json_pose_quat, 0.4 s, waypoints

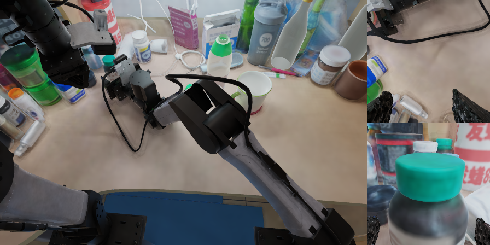R 465 307 52, 65 76 1, 76 -65 0, 86. L 271 274 235, 17 4 -98, -85 -49 -17, 56. Camera -45 7 557, 54 8 -84, 9 -100 -4
{"right": {"position": [0.465, 0.307, 0.052], "rotation": [0.297, -0.641, -0.293, -0.644], "gripper": 0.086}, "left": {"position": [0.271, 0.274, 0.235], "rotation": [0.061, -0.862, 0.499, -0.064], "gripper": 0.056}}

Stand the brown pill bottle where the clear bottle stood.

{"right": {"position": [0.465, 0.306, 0.045], "rotation": [0.295, -0.649, -0.295, -0.636], "gripper": 0.085}, "left": {"position": [0.271, 0.272, 0.236], "rotation": [0.062, -0.848, 0.521, -0.068]}}
